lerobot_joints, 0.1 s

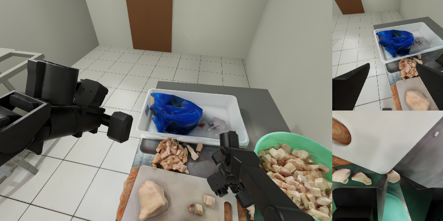R joints 16 124 88 -43 20 -120, 447 -170 14, 27 -28 -92, 73 68 0, 21. L joints -1 70 74 -44 1 -1, 354 223 293, 78 -2 -63, -1 -100 1, 86. Camera 143 -25 605, 65 28 -71, 40 -92 0
{"right_j1.pos": 15.5, "right_j2.pos": 124.2, "right_j3.pos": 88.1, "right_j4.pos": -42.5, "right_j5.pos": 20.0, "right_j6.pos": -119.9, "right_grip.pos": 24, "left_j1.pos": -0.8, "left_j2.pos": 69.5, "left_j3.pos": 74.2, "left_j4.pos": -43.7, "left_j5.pos": 0.6, "left_j6.pos": -0.6, "left_grip.pos": 100}

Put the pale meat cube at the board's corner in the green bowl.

{"right_j1.pos": 15.5, "right_j2.pos": 124.2, "right_j3.pos": 88.2, "right_j4.pos": -42.7, "right_j5.pos": 20.0, "right_j6.pos": -119.9, "right_grip.pos": 18, "left_j1.pos": -0.8, "left_j2.pos": 69.5, "left_j3.pos": 74.2, "left_j4.pos": -43.7, "left_j5.pos": 0.6, "left_j6.pos": -0.6, "left_grip.pos": 100}
